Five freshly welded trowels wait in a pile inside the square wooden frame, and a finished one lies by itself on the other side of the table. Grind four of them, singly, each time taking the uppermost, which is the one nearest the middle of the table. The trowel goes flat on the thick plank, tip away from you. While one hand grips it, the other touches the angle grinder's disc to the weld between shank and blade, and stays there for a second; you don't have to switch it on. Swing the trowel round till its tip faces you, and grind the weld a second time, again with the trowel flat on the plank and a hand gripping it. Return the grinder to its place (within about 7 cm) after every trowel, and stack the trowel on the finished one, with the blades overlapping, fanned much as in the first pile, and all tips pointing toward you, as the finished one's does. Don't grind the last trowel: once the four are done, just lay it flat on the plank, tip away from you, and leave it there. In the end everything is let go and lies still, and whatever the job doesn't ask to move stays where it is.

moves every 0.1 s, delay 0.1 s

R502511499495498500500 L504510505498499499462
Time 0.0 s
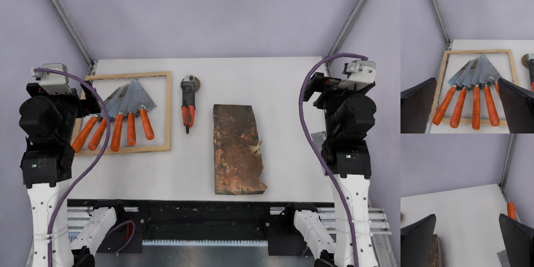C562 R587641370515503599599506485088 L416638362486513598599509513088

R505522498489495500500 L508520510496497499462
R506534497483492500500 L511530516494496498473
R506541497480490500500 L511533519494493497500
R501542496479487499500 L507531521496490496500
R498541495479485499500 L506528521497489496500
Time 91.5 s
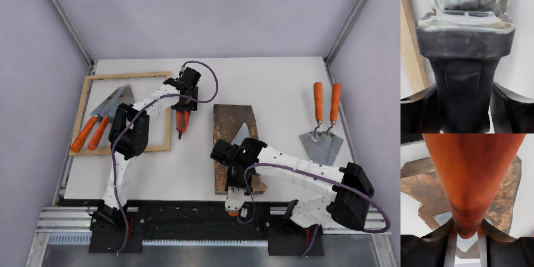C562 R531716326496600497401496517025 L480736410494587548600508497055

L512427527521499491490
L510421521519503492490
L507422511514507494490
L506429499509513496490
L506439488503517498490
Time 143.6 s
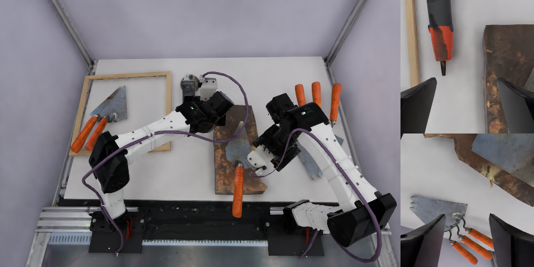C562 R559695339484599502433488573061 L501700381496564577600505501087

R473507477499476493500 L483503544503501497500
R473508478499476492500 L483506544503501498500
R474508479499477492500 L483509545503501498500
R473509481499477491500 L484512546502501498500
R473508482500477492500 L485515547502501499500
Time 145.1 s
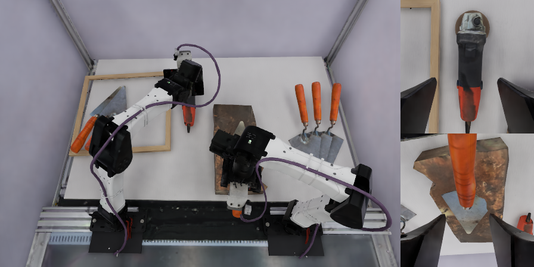C562 R531699323498600495401499515061 L483703413493560579600501508087

R501498503 L499504522503502498500
R501498502 L498505522502501498500
R501498502 L499505521502501499500
L500504518
L501504514
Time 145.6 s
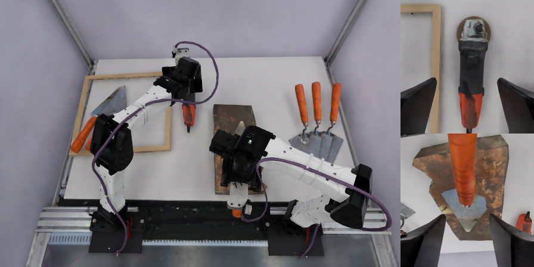C562 R531698324498600496401499514061 L482703416493560580600500508087

L501504512
L501504512
R501501499 L501504512
L501504511
L500503507
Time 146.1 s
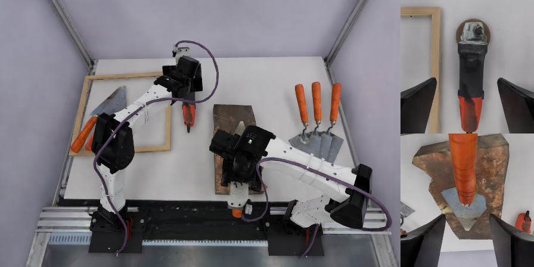C562 R531698324499600497401499513061 L482703418494559580600500508087

L501500504
L502497502
L501498500
hold
hold
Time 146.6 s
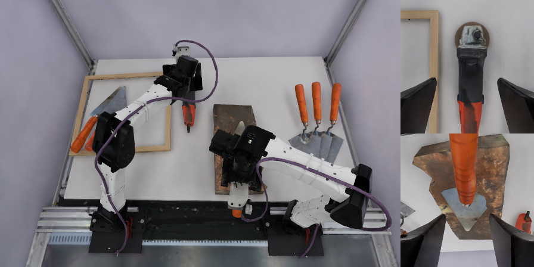C562 R531698324499600497401499513061 L482704420495558581600499507087

hold
R501512502501499502493 L502512500495501500500
R501523505502498503493 L505525500490501500500
R501536507503497505495 L507539501484502500500
R500540510504497507500 L505553498480502501500
R496536511505498508500 L501560493480501501500
R493530511505499508500 L499559490482500501500
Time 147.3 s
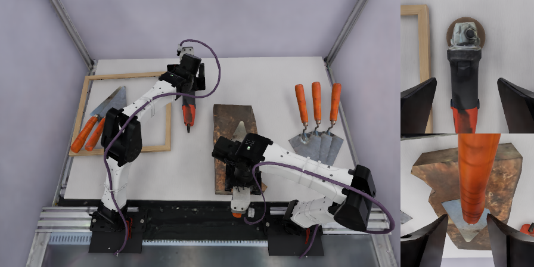C562 R534709324500600496401500510055 L485712423498566575600499504087

R491519509504499507500 L499541489487499501500
R492515508504500506500 L499533492492499500500
R494512507503501505500 L499526494496499499500
R497513505502501504500 L499525495498498499500
R499512504502501503500 L498529494497498499500
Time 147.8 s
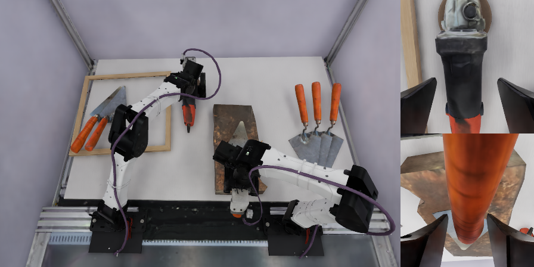C562 R532716325496600499400496508055 L486725422498573568600501502087

R499509504501501503500 L496531493496498500500
R500506504 L496530493496498500500
R500503504 L496529493496498501500
R501503502 L495528492496498501500
R501503502 L495527492496498501500
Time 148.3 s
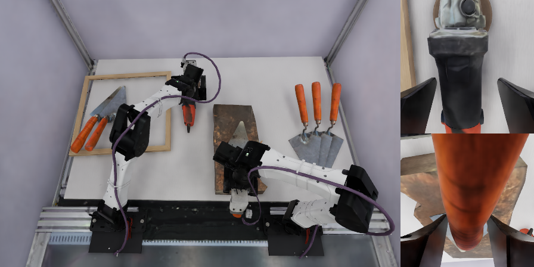C562 R532718326495600499400495508055 L486730422498573568600500502087

R501504501 L494527491496498501500
R501503501 L495525492496498501500
L495523492496498501500
L494520491496498501500
L494518491496498501500
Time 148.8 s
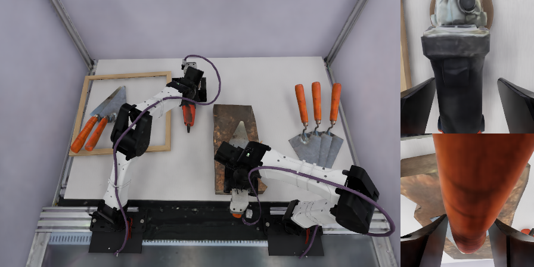C562 R532719326494600500401494509055 L486733423499573568600500502087

L494517491496498501500
L494516491496498501500
L494515492496498501500
L496510494497499501500
L498505497
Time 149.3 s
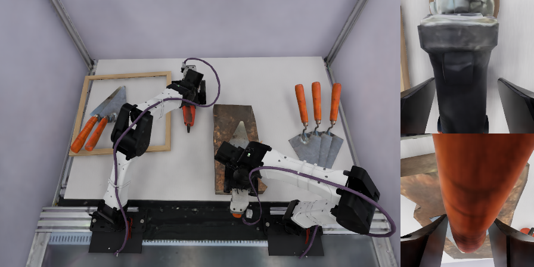C562 R532719326493600500401493509055 L486736421497575567600500503087

L498503498
L499501499
L499501499
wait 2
R500500500500500500460 L499500499500500500460
R500500500500500499460 L499500499500500500460
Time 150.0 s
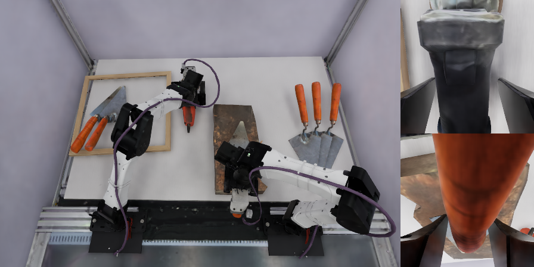C562 R532719326493600500401493509049 L485737420497575566600501504081

R500500500500500500460 L499500499500500500460
R500500500500500499476 L501500499500500500460
R499500500501500500476 L501500499500500500460
R499500501501500500476 L501500499500500500460
L501488499
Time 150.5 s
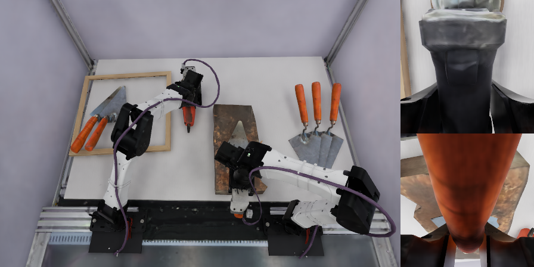C562 R532719326493600500401493509025 L485737420497575566600501504056

L500475498
L500461496500501500490
L500448495499502500490
L501434491499505500490
L502421491501508500490
L504422498505507498490
L505423505509506497490
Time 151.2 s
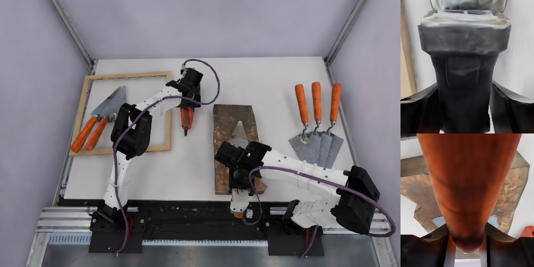C562 R532719326493600500401493509025 L483737415496582557600504501056

L507423510512504495490
L508423514514504495490
L508423514515503495490
L508423515515503495490
L509424516516502494490
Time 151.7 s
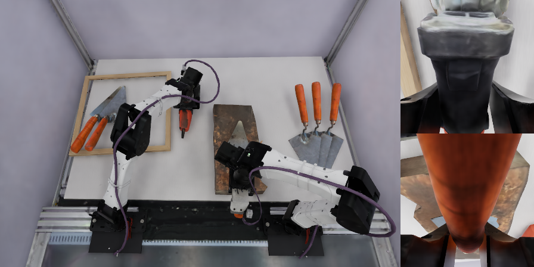C562 R532719326493600500401493509025 L483737412496585552600506497056

L510425520517501493490
L511427524519500491490
L512430528521499490490
L513422525520502490490
L513433522518502491490
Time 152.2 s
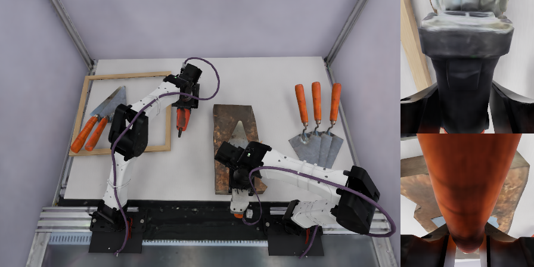C562 R532719326493600500401493509025 L482730411496586551600508494055

L511435516514505493490
L509444504508510495490
L508452494503514497490
L509460483500520498490
L511463476499524498490
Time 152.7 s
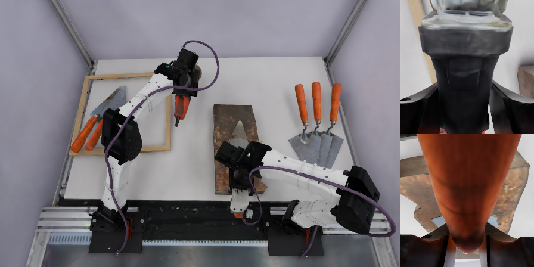C562 R532719326493600500401493509025 L483710412504582558599505486055

L514468472499527498490
L517473471499529497490
L520479470499530498490
L522487468498531498490
L523495465497532499490
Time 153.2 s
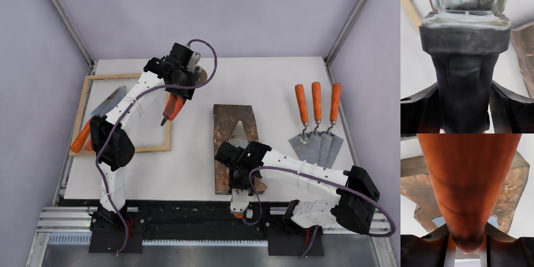C562 R532719326493600500401493509025 L483698400517585550591506459055

L523501463495532500490
L522504461494532501490
L521506460494532502490
L520506460494532502490
L520505459494533501490
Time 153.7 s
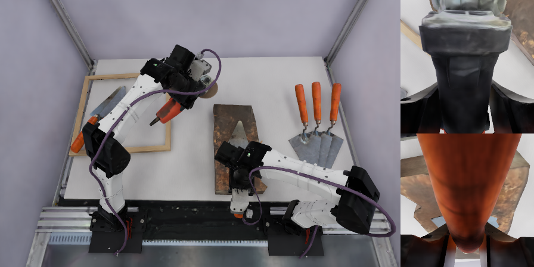C562 R532719326493600500401493509025 L487692388527588539571509431055

L520505458493533501490
L520506458493532502490
L520508457493532503490
L521509457492532503490
L521512460492532502490
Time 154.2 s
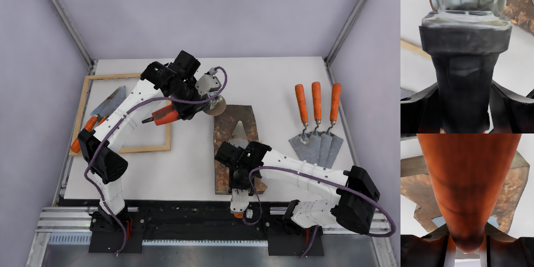C562 R532719326493600500401493509025 L490688374531591527543512410055

L521514463492532502490
L520517470493529502490
L519520474493527502490
L519523477493524501490
L518525478492523502490
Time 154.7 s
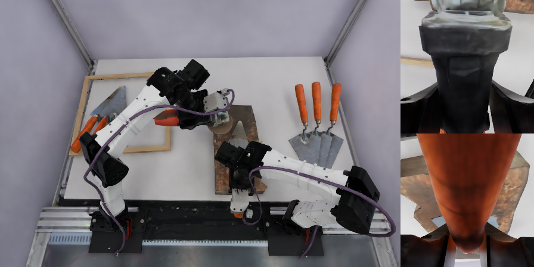C562 R532719326493600500401493509025 L493688365530594517511515402055

L516525481491517501490
L514527480490516501490
L513529479489515502490
L513531479489515502490
L512531479489512502490
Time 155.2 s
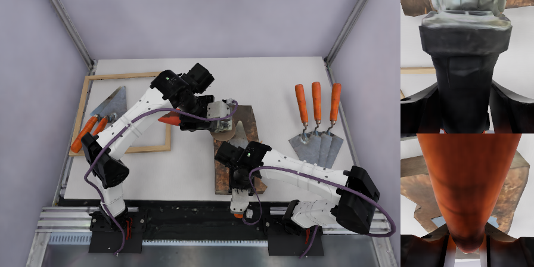C562 R532719326493600500401493509025 L496688363530594515493518402055

L512533478488512503490
L512533478488512503490
L512532478489513503490
L510532480488511503490
L508532481488508503490
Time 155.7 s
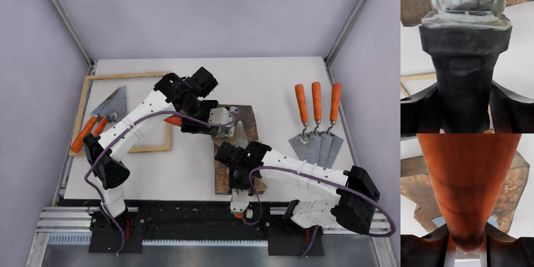C562 R532719326493600500401493509025 L498689361530595513481519404055

L507531483487505502490
L506531484487504502490
L506531484487503502490
L506531484487503502490
L506529484487503501490
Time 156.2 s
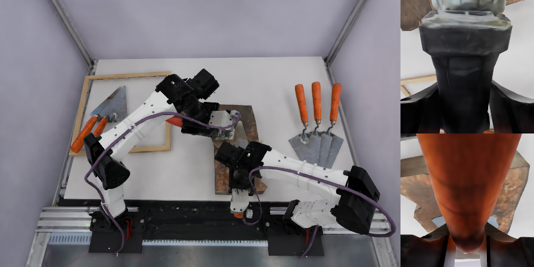C562 R532719326493600500401493509025 L498690360529595511478518404055

L507522488490502500490
L508516492492502499490
L508511496495501499490
L507509498496501500490
L504508499
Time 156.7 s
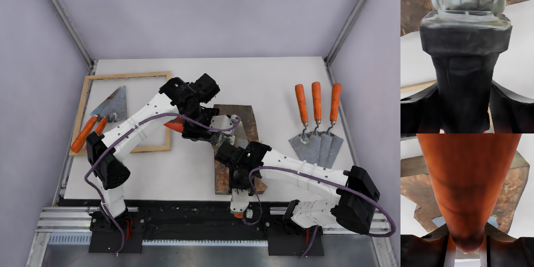C562 R532719326493600500401493509025 L499695357530595503476511404055

L501506499
hold
L498496499
L497494499
L498494499
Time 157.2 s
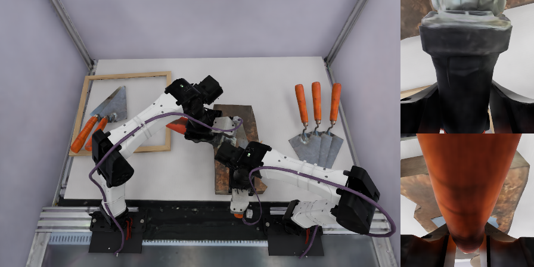C562 R532719326493600500401493509025 L500698357528596500475507403055

L498494499
L498495499
L498495499
L498495499
L499495500
L499495500
L500494501
L500495501
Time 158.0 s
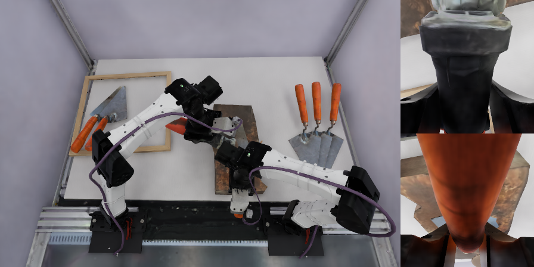C562 R532719326493600500401493509025 L500698356527596500475507403055

L500496501
L500497501
L500498500
hold
L500503496501497500490
L501508493502493501490
L502514489502491502490
L502519486502488504490
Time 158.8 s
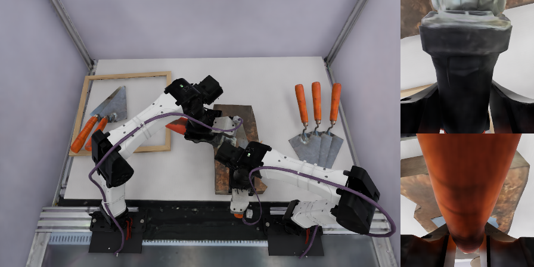C562 R532719326493600500401493509025 L500698356528596501477508403055

L501521486502487505490
L500522489503485506490
L498521493504485505490
L497518495505486505490
L496515497505487504490
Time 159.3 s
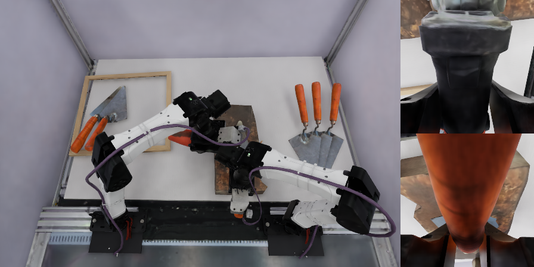C562 R532719326493600500401493509025 L503704349523597502487506401055

L495512498505488504490
L495511498505489504490
L494512498504490504490
L494512498504491504490
L493511500504493504490
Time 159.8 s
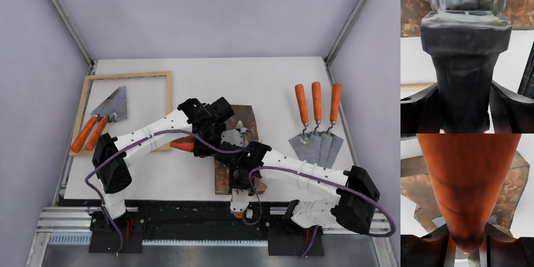C562 R532719326493600500401493509025 L504707347521598505496507400055

L492509501504494504490
L492507503504495504490
L491507503504496504490
L491507503504497504490
L491507503504497504490
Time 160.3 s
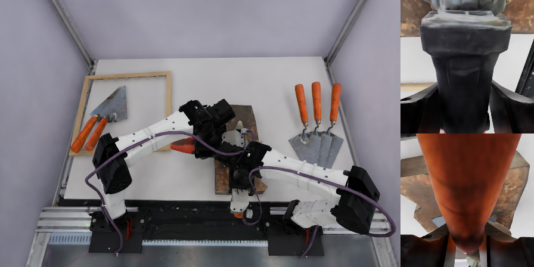C562 R532719326493600500401493509025 L504708346521598506499507400055

L492506502504497503490
L494504502503498502490
L496502502502499502490
L496502503
L497502502
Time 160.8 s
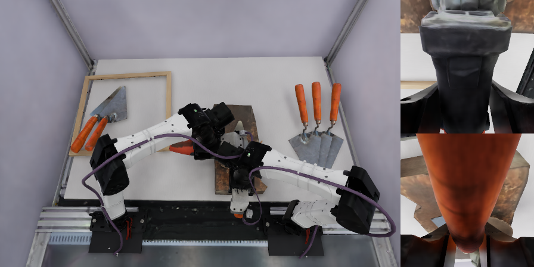C562 R532719326493600500401493509025 L503709346520598509500509400055

L497502503
L497502502
L497502502
L497502502
L497502502
L497502502
L498502501
L498502501
L498502501
L498502501
L498502500
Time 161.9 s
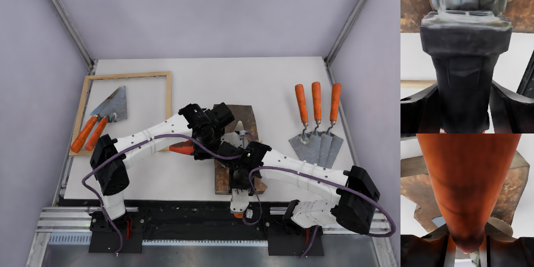C562 R532719326493600500401493509025 L503709346519598510500510401055

L499502500
L499502500
hold
L500502499
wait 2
L498492506
L496483513
L487477519
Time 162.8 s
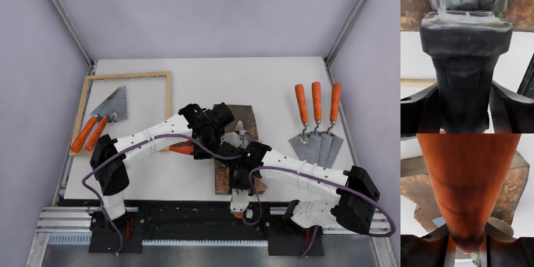C562 R532719326493600500401493509025 L502709347518598510500510401055

L482473524
L476478521500501496490
L471482515500502496490
R500487500500503500490 L467483507499502495490
R500475501499507499490 L465480501499502494490
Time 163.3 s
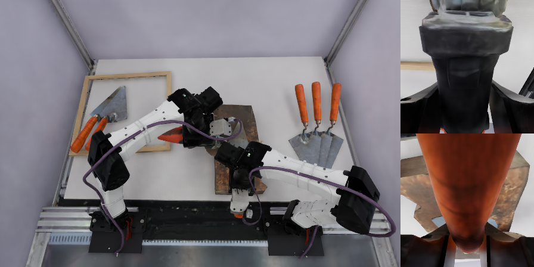C562 R532719326493600500401493509025 L491705356513599511504510401055

R499473506500515500490 L462477494499499494490
R498472512500521501490 L463476491498496493490
R497478517501526502490 L465478485497492493490
R498483518501528501490 L466481481496489493490
R497485519501530502490 L467484478495486493490
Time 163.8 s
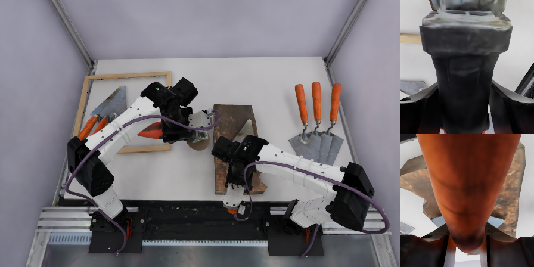C562 R533715328497600498404497527025 L474699358511599513512511401055

R496485519502530502490 L467485476494483493490
R496484520502530503490 L468485476493481493490
R496484520502530503490 L468485476493480493490
R497484520502531503490 L473488477493482493490
R497484520502531503490 L476491477493483493490
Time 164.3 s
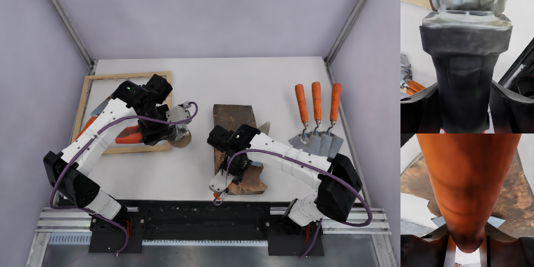C562 R533715334499600498419500559025 L458693353510599513533509406055

R496484520502530503490 L489495480494489493490
R497485519502530502490 L500499485494494493490
R497485519502530502490 L508501489495498493490
R498485518501530502490 L511503492496499493490
R498485518501531502490 L511503493496500493490
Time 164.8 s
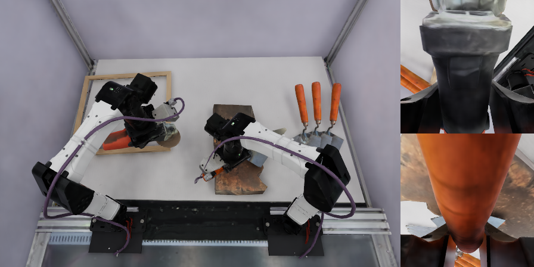C562 R532715341499600498445501583025 L451690349509599512544507411055

R498485518501531502490 L511503493496500493490
R498485517501530502490 L510502494497500493490
R498485516501530502490 L509501496498500494490
R499485516501530503490 L506500498499500496490
R499485516501530503490 L504499500
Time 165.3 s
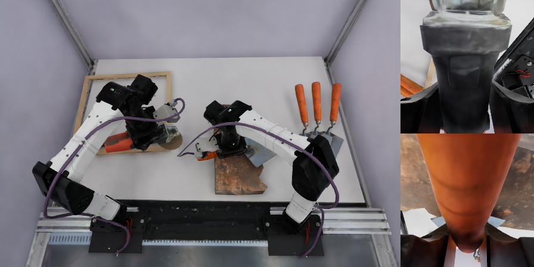C562 R532714348499600499477501597025 L453691348513599509545502411055

R499485516500530503490 L502499501
R498485516500530503490
R497485515500530503490
R497485514500530503490
R497485513500530503490
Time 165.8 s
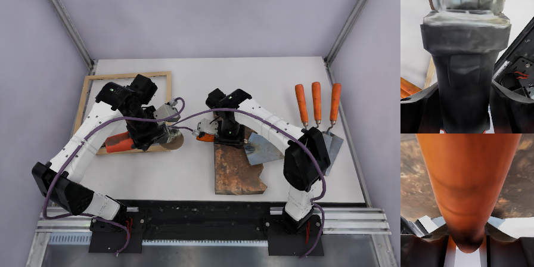C562 R533714355498600499513501599025 L454691348515599509545501411055

R497486513499531504490
R497486513499531504490
R497486513499531504490
R497485513499530504490
R496485513500530504490
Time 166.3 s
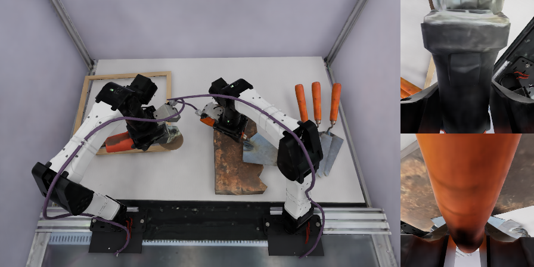C562 R533714362498600500547501588025 L454691348515599509545502411055

R496486513500530504490
R496486513500530505490
R496486513499530505490 L513500499
R496485513499530505490 L526501498499499500490
R496485513499531505490 L539502498
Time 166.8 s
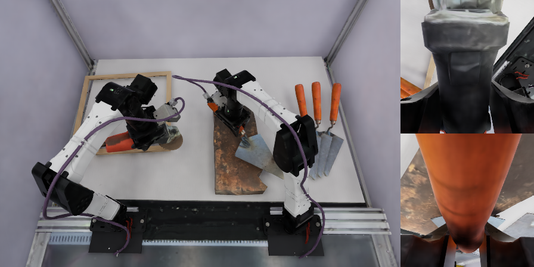C562 R533714368497600502575501567025 L454691347515599509545502411055

R495485512500530505490 L549503499
R495485511500530505490 L554503503499498499490
R495485512500530505490 L554502507500496499490
R495485513500531506490 L554501508501495499490
R495485514501531506490 L554500507501495499490
